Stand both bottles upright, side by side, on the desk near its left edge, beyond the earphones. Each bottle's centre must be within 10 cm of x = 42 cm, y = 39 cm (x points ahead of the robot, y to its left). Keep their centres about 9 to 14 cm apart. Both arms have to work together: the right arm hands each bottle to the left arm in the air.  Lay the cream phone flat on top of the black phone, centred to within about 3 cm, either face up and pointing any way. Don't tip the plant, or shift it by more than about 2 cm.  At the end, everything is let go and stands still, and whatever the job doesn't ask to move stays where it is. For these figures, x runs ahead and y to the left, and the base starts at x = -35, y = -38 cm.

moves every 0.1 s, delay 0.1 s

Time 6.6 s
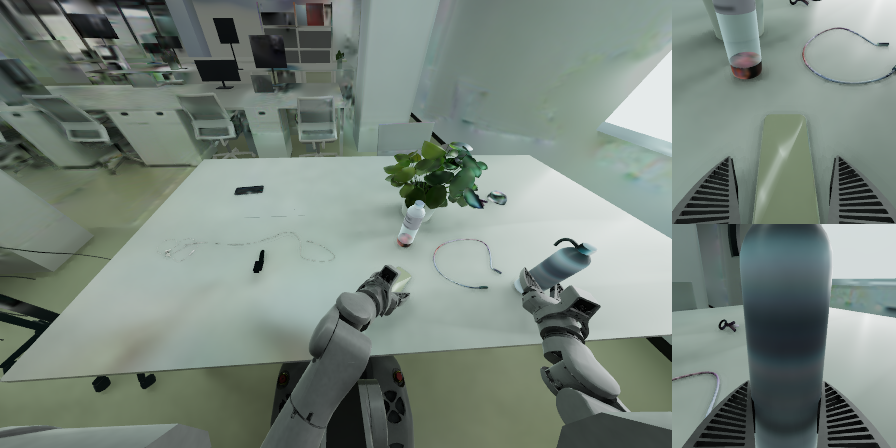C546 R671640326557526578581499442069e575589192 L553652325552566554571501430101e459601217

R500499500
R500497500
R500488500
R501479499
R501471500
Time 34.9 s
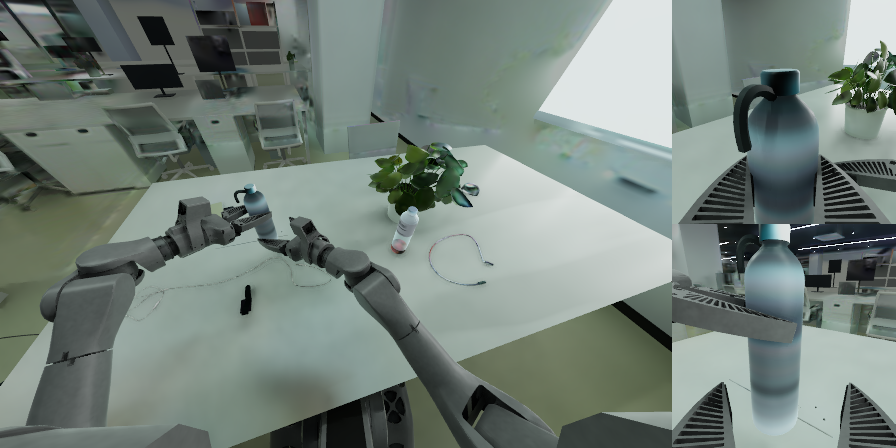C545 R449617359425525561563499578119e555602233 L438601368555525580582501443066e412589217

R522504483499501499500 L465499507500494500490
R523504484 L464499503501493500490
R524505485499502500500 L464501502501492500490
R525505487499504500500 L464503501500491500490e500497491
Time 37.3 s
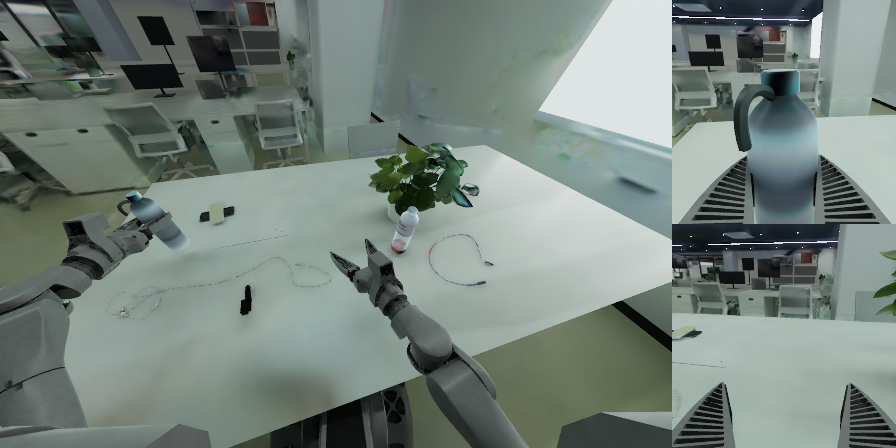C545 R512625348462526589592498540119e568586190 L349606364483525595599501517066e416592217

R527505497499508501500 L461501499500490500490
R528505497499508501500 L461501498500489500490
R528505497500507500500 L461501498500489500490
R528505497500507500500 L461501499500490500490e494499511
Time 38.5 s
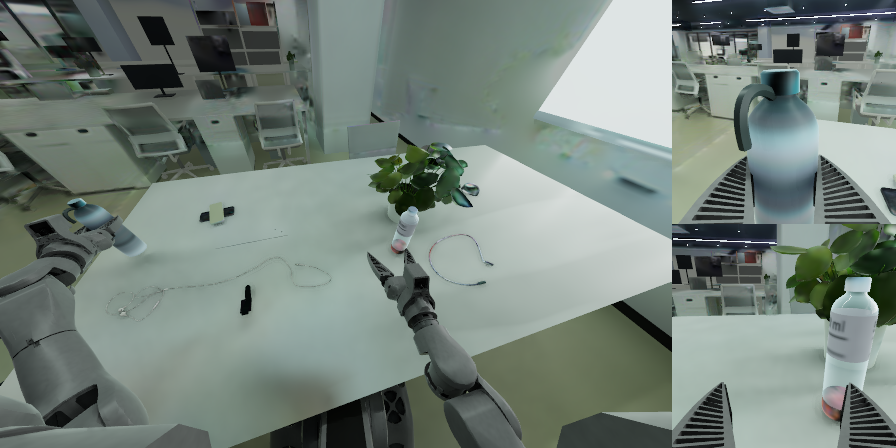C545 R545630346490526596599498510119e562580182 L304610360446526580583501556066e412592233

R528506500500508500500 L462501500501491501490
R528507503499508500500 L463506501501491500490
R526506504500507501500 L465507501501492500490
R517504503500504501500 L477501501501495501490
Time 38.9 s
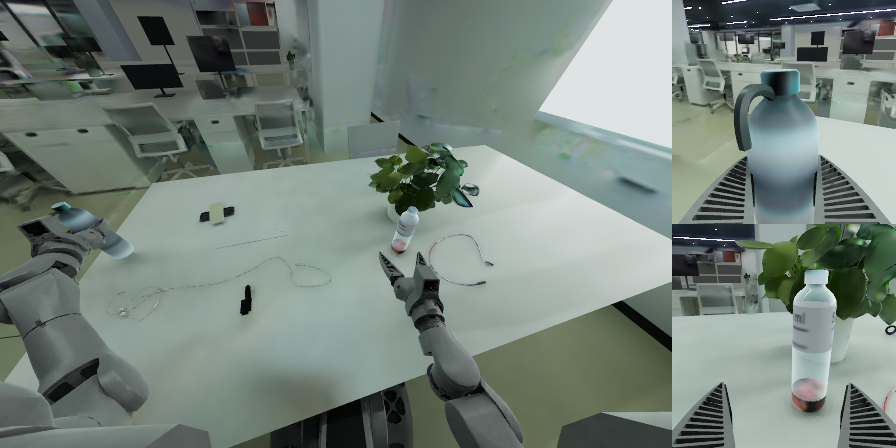C545 R556632346501526596600498500119e559580183 L290613359437526573576501566066e408589240

R511503506500503500500 L483503502500497501490
R510503510500503500500 L484507502500497501490
R510505510500503500500 L485507502
R509504508500503500500 L488504502501498501490
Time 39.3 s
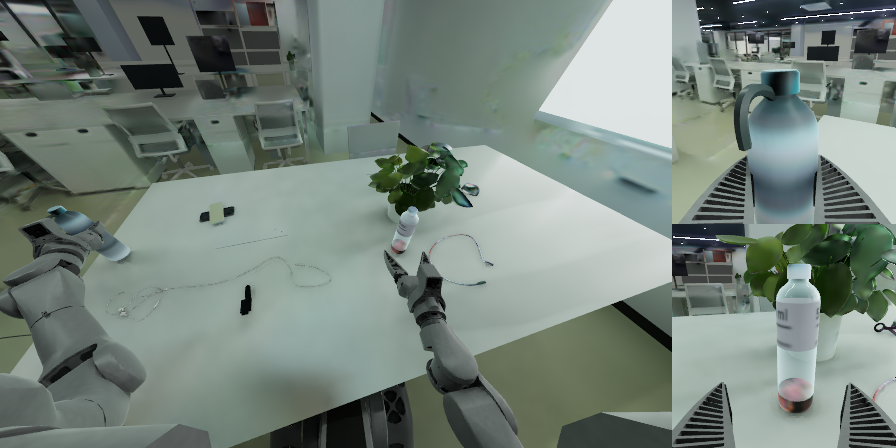C545 R560634348504526596600499496119e558582185 L283617360433526570573500569066e406587245

R507504506 L490503501
R506503505500502500500 L491502501500498501490
R506503505 L492500501
R505502504 L494499501
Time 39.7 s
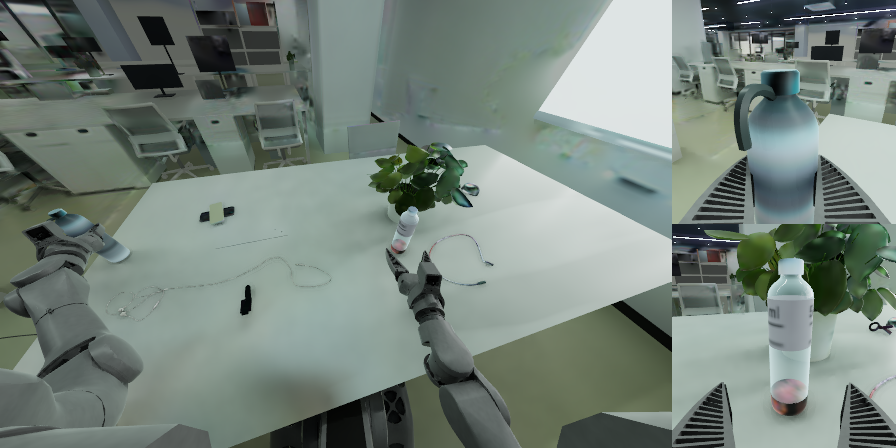C545 R562635350507526596600498493119e557584187 L280620360432526569571500570066e404585247

R505503504499502501500 L494500501
R504503503 L494501501
R504502504 L494502501500499501490
R503501503 L496502500
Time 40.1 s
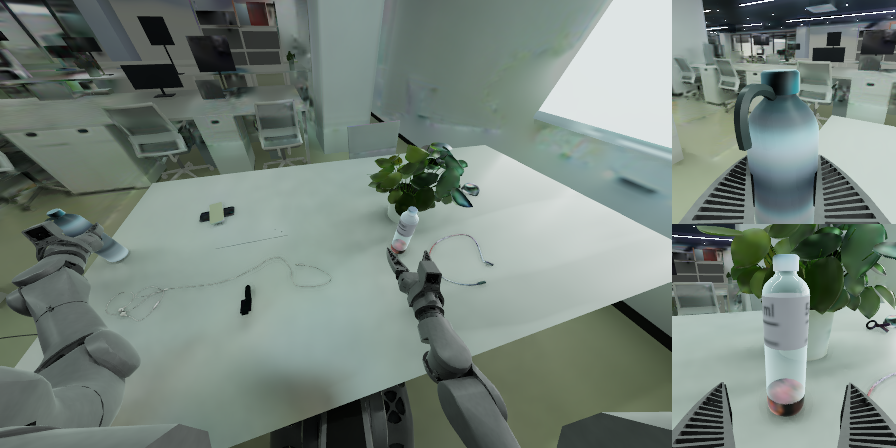C545 R563636352508526596600499492119e557584188 L278620361431525568571501571066e403584248

R502502502 L498502500
R502502500 L499502499
R502501500 L499502499
L499502499
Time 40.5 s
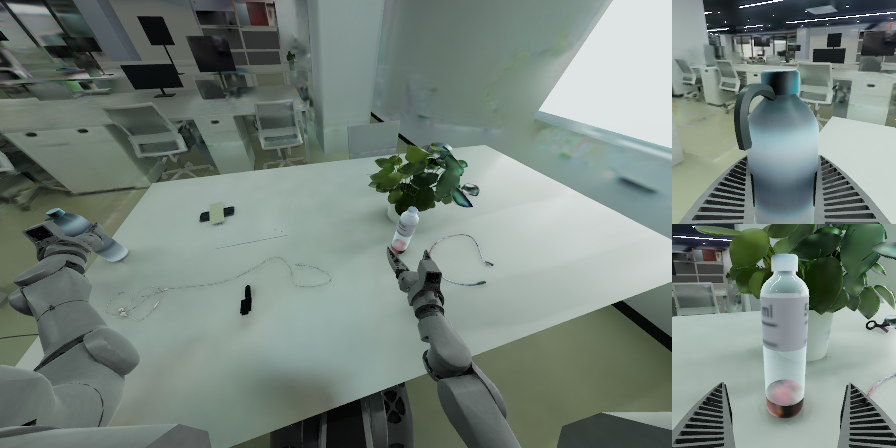C545 R563636352508526596600499492119e557585188 L278620361431524568571501571066e403584249

L499502499
L499502499
L499502499
L499502499
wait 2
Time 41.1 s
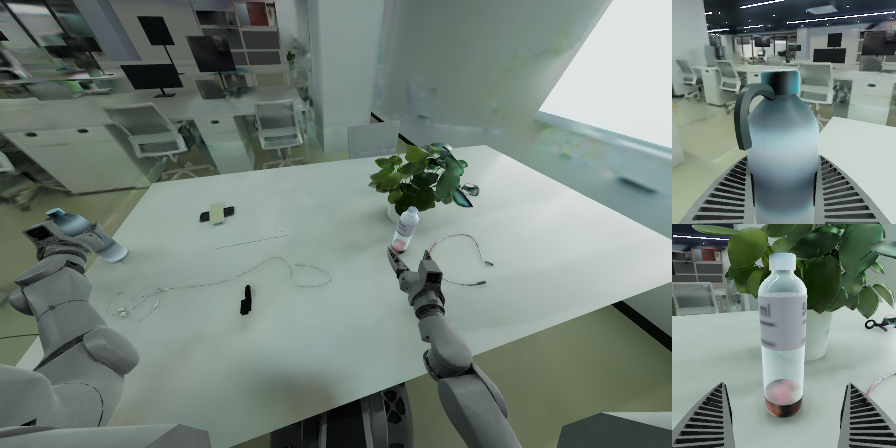C545 R564636352508527596600499491119e557585189 L278620361431524568570501571066e402584249

hold
R500502507 L500502499499499500540
R501503514 L500502499499499500540
R502504523501500500495 L510500491500500499540
R502504528501500499495 L520496483500501499524
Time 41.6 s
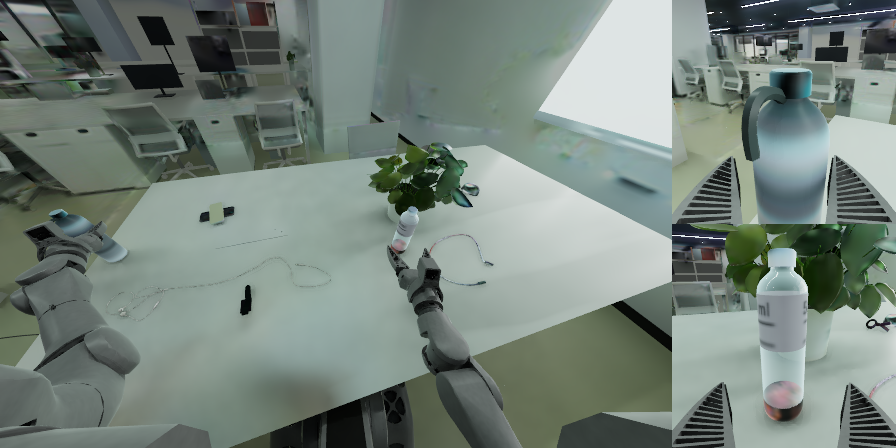C545 R564637355509527596600499491118e557587191 L278620360430525567570502572101e403585248

R501502519 L516501486500500499515
R501501517 L514503487500500499507
R502503517 L514501485
R502502518 L515500484
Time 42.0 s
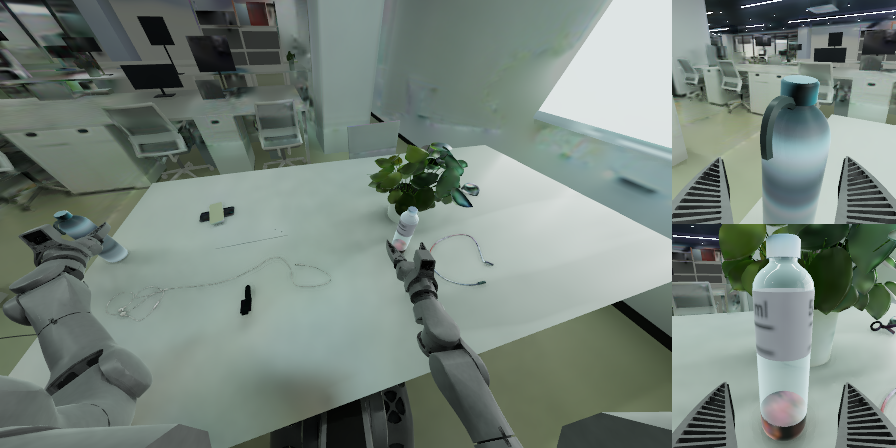C545 R565638363509526596600499491114e556591198 L284618355431525568570501571118e409589243

R501501511 L510502490
R501501509500500500492 L507502492
R501503510500500500492 L507501492
R500502510 L507501492
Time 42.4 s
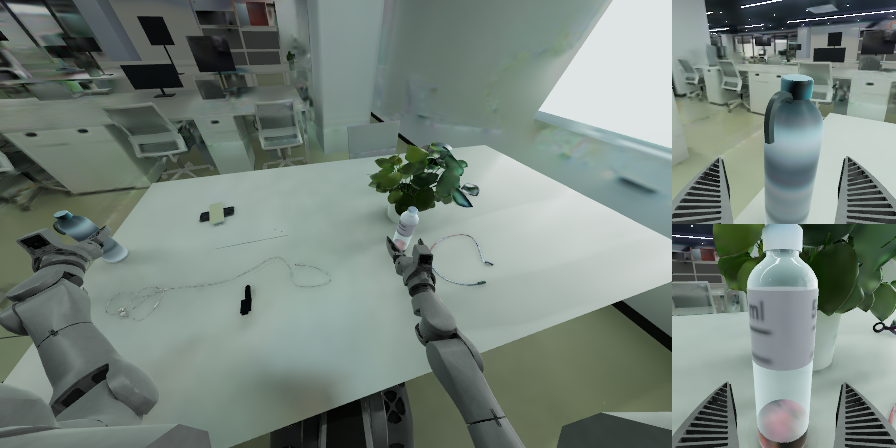C545 R565639368509526596600498491107e556593202 L288618351431525568570501571118e412592238

R500501508 L506501493
R500501506 L505500494
R500502506 L505500494
R500502506 L505501494
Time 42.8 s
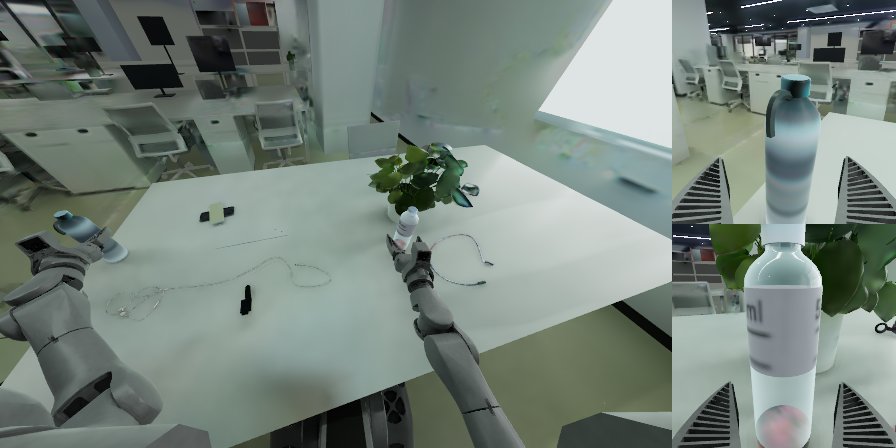C545 R565639371509526596600498491105e556595205 L290618349431525568570501571118e414593236

R501501506 L504501494
R501501505 L504501495
R500501503500500500460 L503501497
R499501501500500500460 L501501498
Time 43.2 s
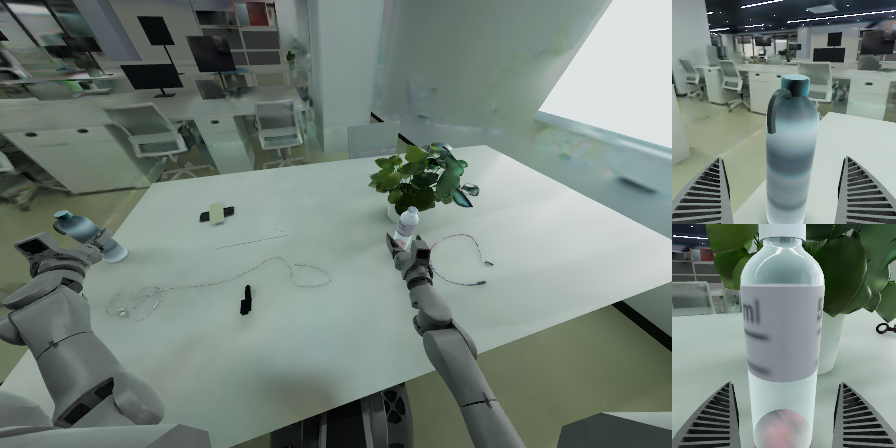C545 R566639373509526596600498491096e556595207 L291618347431525568570501571119e416594234

R500501500500500500460
R500500500500500500460
R500500500500500500460
R500500500500500500460
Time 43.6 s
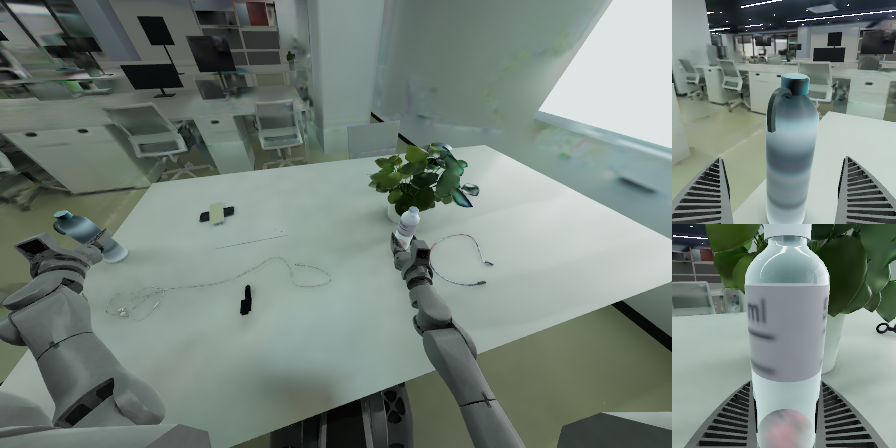C545 R565640373509526596600499491064e556596207 L292618347431525568570501571119e416594234

R500500500
R500500500
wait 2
R499494496 L507499495
R498489491 L513497489
R494483485 L524497489500504500500
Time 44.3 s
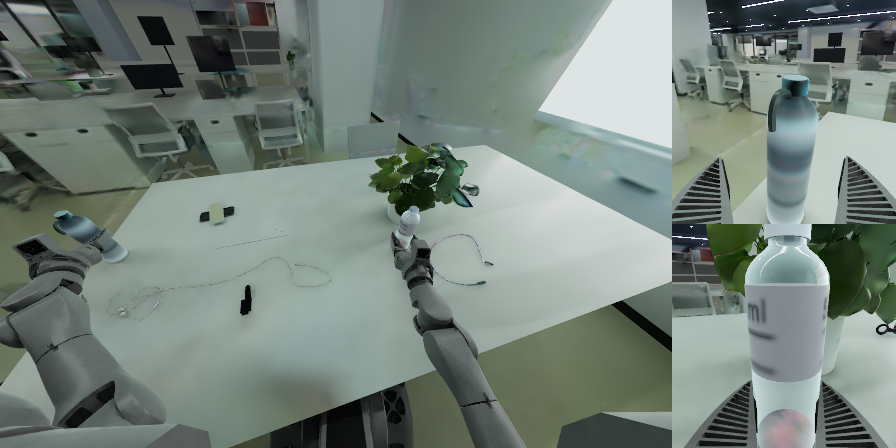C545 R565638372509526596600499491064e556595206 L293617346431525568570501571119e417595232

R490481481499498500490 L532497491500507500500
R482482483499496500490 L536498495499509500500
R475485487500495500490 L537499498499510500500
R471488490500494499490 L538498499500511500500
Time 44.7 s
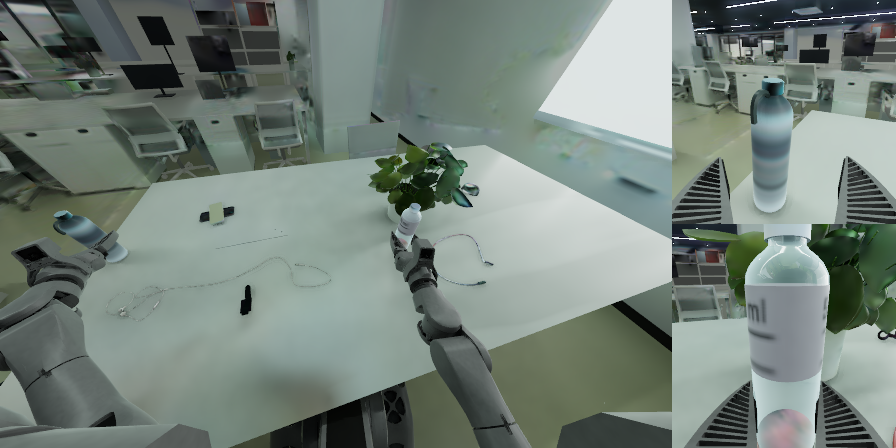C545 R561630366506526596600500494051e557592199 L305615343437525574576501564119e423596224

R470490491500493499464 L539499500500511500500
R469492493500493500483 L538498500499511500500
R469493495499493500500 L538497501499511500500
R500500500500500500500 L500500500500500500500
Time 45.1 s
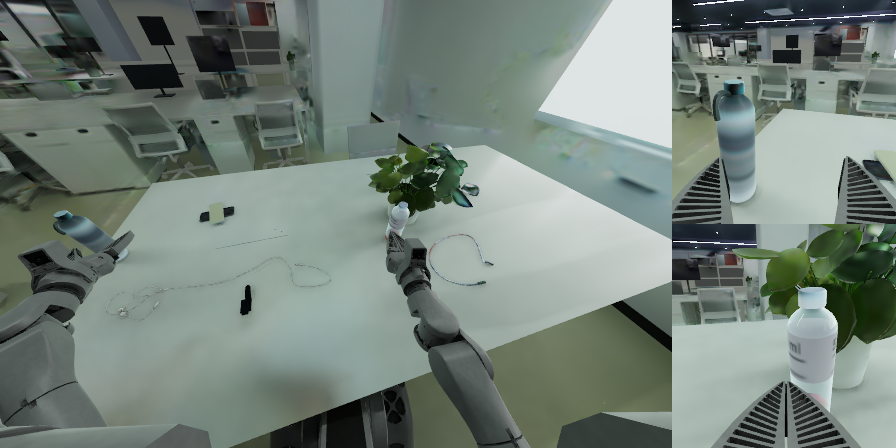C545 R549626363497526597600500503000e558590196 L320613344449525583585501552119e425595215

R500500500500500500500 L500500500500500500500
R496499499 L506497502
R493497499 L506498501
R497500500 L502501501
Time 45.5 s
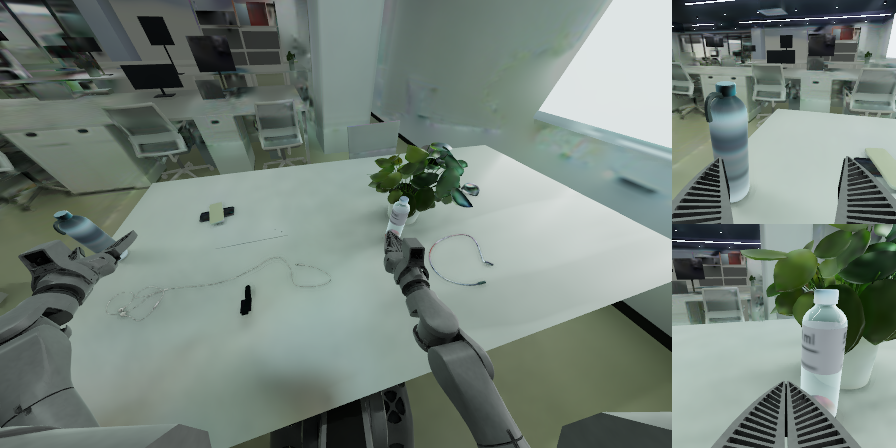C545 R548626363496526597600500504000e558590196 L322613343450525583586501551119e426595214

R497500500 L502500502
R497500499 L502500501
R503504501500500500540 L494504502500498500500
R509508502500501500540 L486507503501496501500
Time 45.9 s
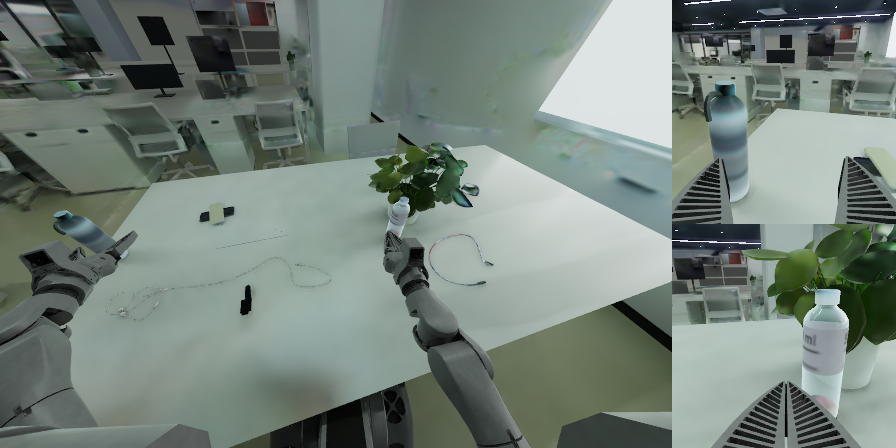C545 R548626363496526596600500504006e558590196 L321613343450525583586501551119e426595214

R517511505500503499540 L475509505501493503500
R520512506501504499540 L469510506501492503500
R522513508501504500540 L467510507501492503500
R522514509500504500540 L466509506501491504500
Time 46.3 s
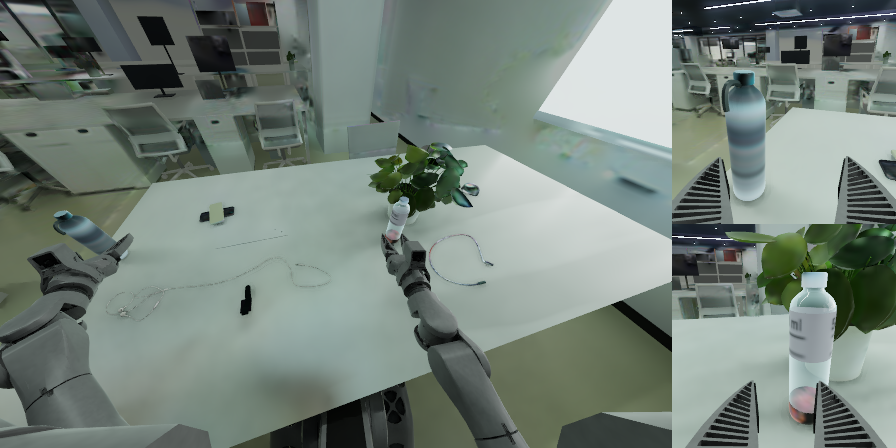C545 R553632365499527596600499501069e558591198 L312619344442523578581502559119e425596220

R518511515501503500540 L467508508501492504500
R515509520501502500526 L468508511502492503500
R510505525501501500506 L469506515501493503500
R506502528 L470506519501495502500
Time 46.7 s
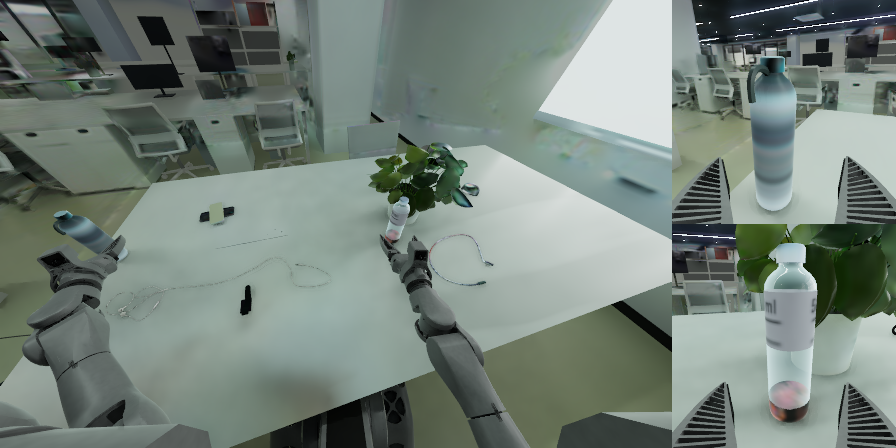C545 R560638372502527596600499498115e558595205 L298625347432520570572505569119e420596231

R504502528501501500495 L471502523501497502494
R504502528 L472501525501498502494
R503502528500501500495 L473500526501498501492
R503502528 L473499526500498501500
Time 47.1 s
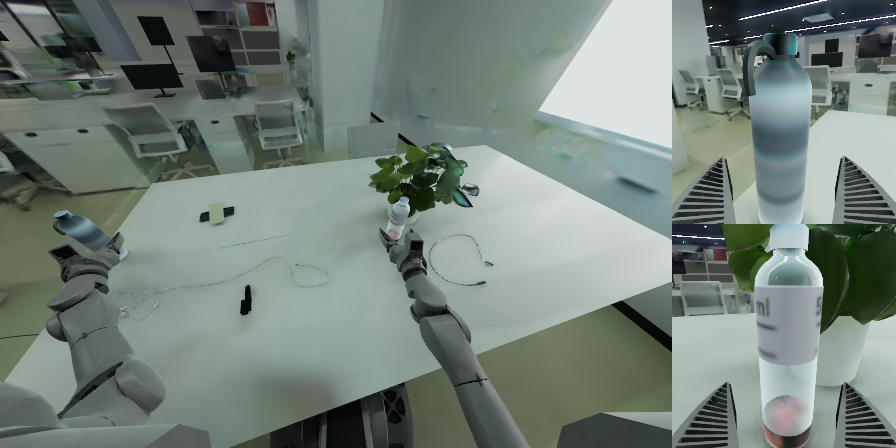C545 R560639381503526596600498497109e557598214 L288628354430520568570505571112e413592241

R503501518500500500460 L483495517500498501460
R503499508500500500460 L492492507501499502460
R502499502500500500460 L498495503500500501460
R502500501500501501460 L499497502500500501460
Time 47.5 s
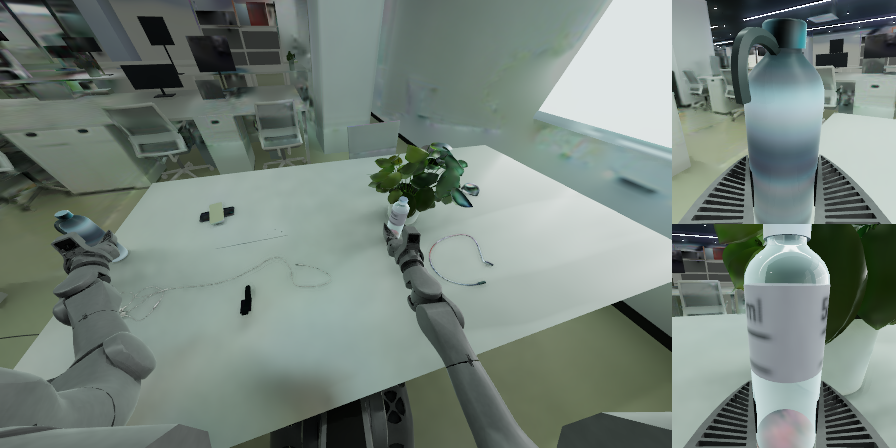C545 R560640387503527596600498497065e557600220 L283628359428519567569505572066e407588248

R502500500500501501460 L499497501500500501460
R502500500500500500460 L499497501500500501460
R502500500 L499498501500500501460
R501498499 L498495501499500499490
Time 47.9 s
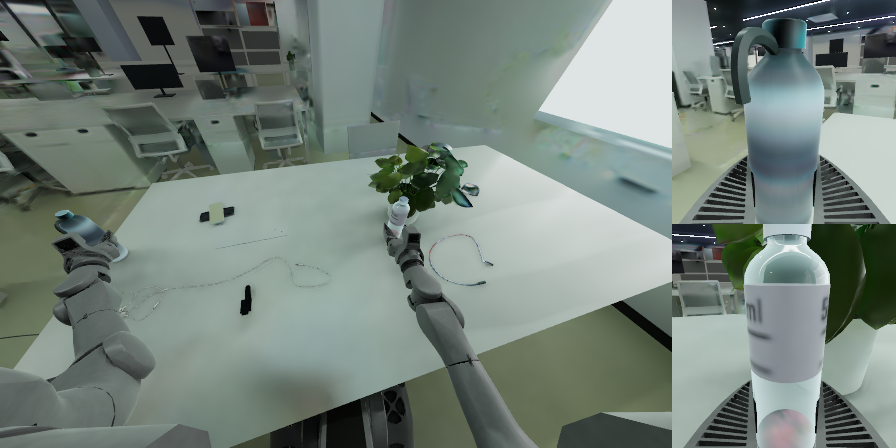C545 R561640387503527596600499497065e557600219 L283628359428519567569505572065e407588249

R500496498 L497493500499500497490
R499491492 L495493497498500495490
R499488486 L495495494498500493490
R496485481 L496497492498500494490
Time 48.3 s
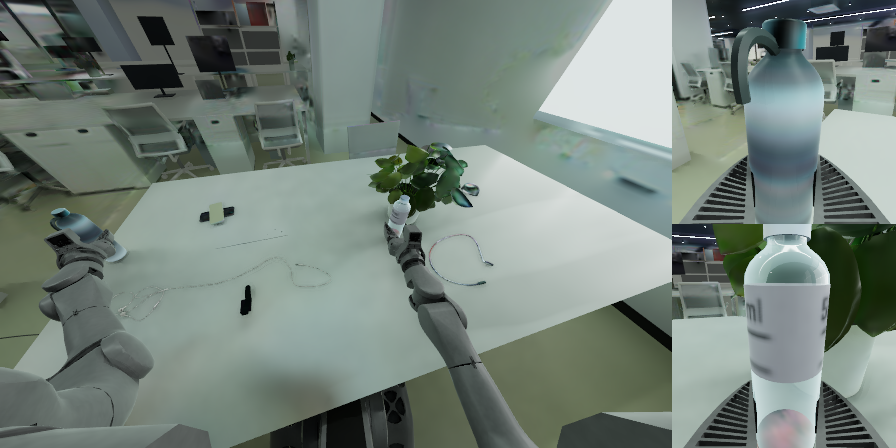C545 R560637385503526596600499497065e557599218 L281627359429525566569504572065e406587248

R492483478500499500490 L497499492498500495490
R485485480500497500490 L499503494
R483488484500496499490 L499502496
R483490487500496499490 L500504497
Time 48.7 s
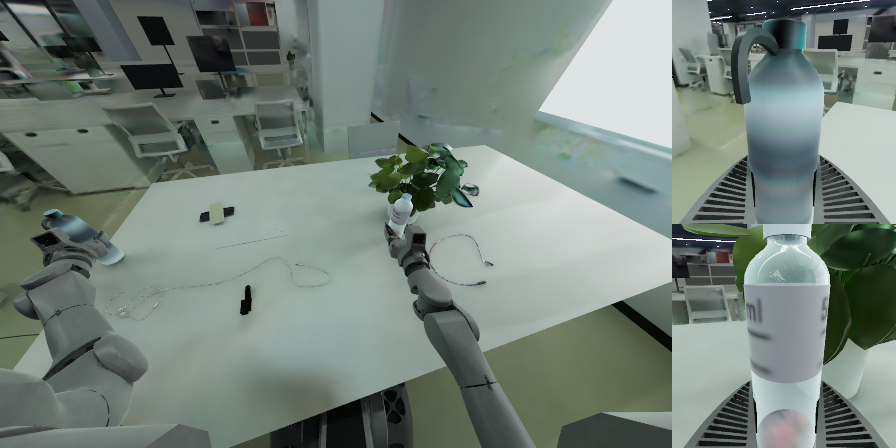C545 R557630378501526597600499499065e557597210 L281627356431530565569502572065e406587247

R490495492 L500502498
R490497495499498500490 L500500500
R488497496499497499490
R488496496500497499490 L501500500
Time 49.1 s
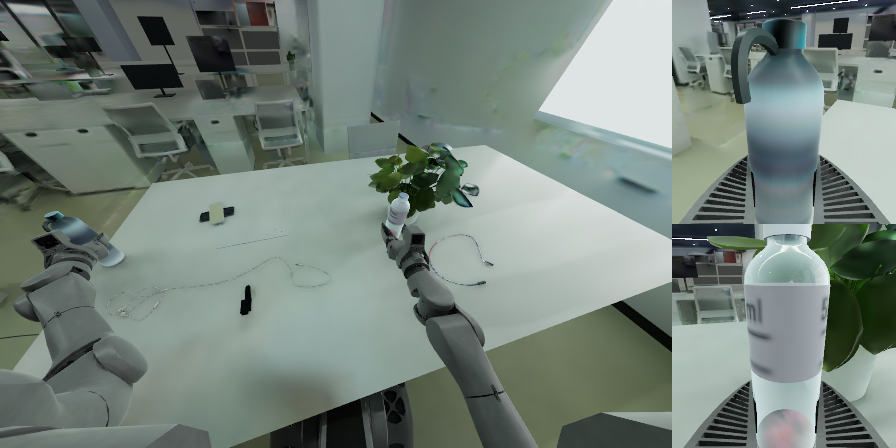C545 R553627376498526596600499502065e558596207 L281628356431531565569502572064e406587247

R490497496
R491498497500498500490
R493498497
R494498497500498500490 L500499501
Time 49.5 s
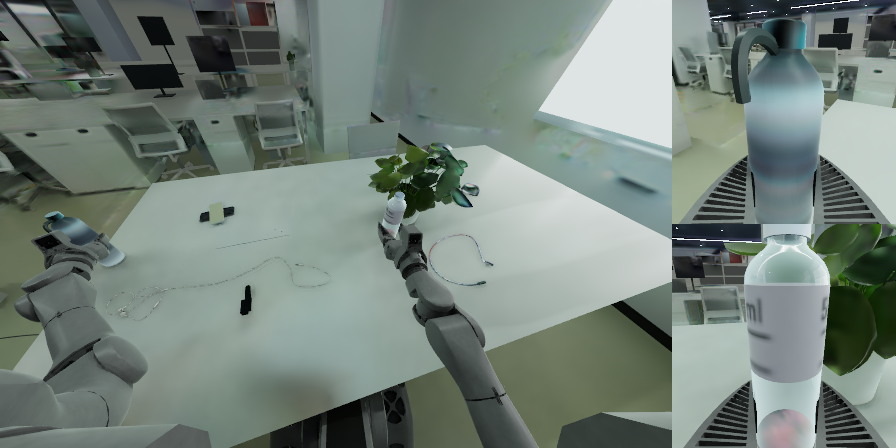C545 R550626375495526596600499505065e558596207 L281628356431531565569502572064e406587247

R493498497
R493499497500498500490 L500500500
R494500498
R496500498
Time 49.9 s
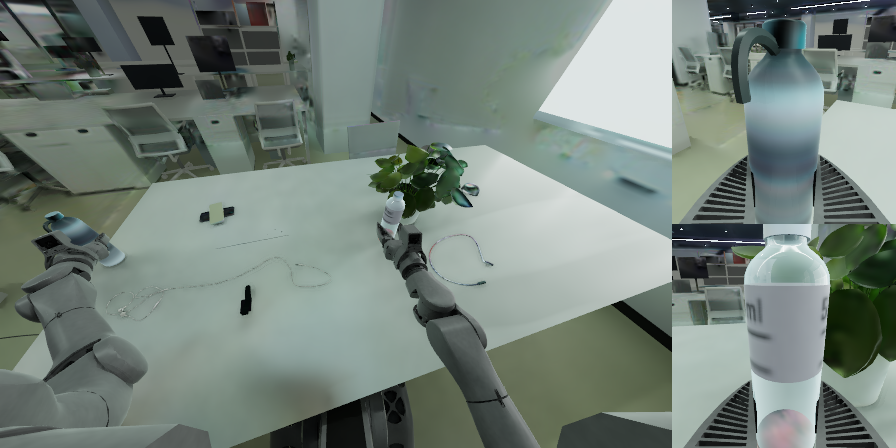C545 R549625374494526596600499507065e559596206 L281628356431530566569501572064e406587247

R496500499
R496500499
R497500499
R497500499
R498500499
hold
